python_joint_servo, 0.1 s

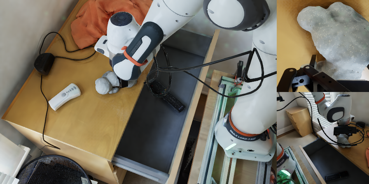R joints -26 19 15 -140 2 162 -53, 493 -78 33, 6 7 -100, -64 77 1, 88. Camera 226 430 1001, 15 -44 -89, -94 -33 0
arm.servo_j([-0.454, 0.328, 0.266, -2.444, 0.030, 2.835, -0.929])
arm.gripper.move(0.088)

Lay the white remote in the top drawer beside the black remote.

arm.servo_j([-0.464, 0.300, 0.275, -2.451, 0.042, 2.813, -0.941])
